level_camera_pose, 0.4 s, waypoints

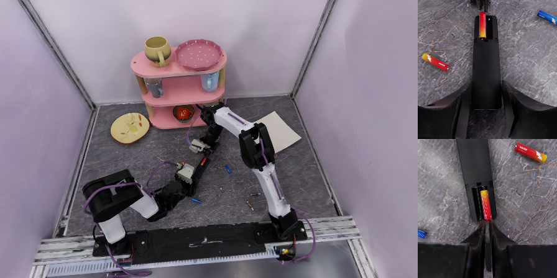R -20 885 525, -38 81 -44, -79 -5 61, 4. L -79 900 415, 46 32 82, 87 0 -49, 38. Camera 925, -1 82 57, 100 1 0
R495721381462581456421495561004 L480725354546532582587500451038

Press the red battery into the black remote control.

R494722380462581456420495560005 L481726353547535581586500450000
